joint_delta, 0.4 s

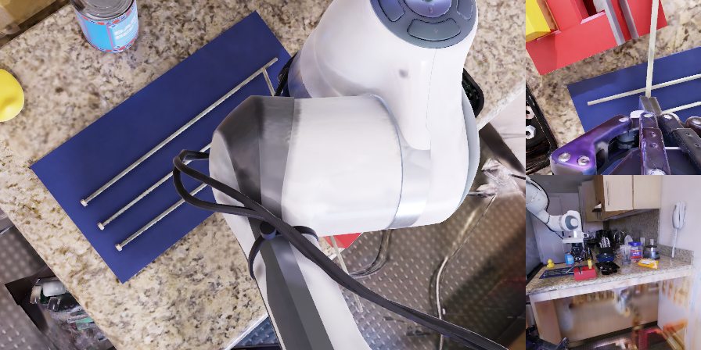R joints 0 8 5 -111 0 117 -17, 579 43 87, -4 -1 -100, -35 94 0, 3. Camera 455 200 708, 10 -19 -98, -2 -98 19

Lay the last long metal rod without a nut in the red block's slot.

R476428500405515541253498
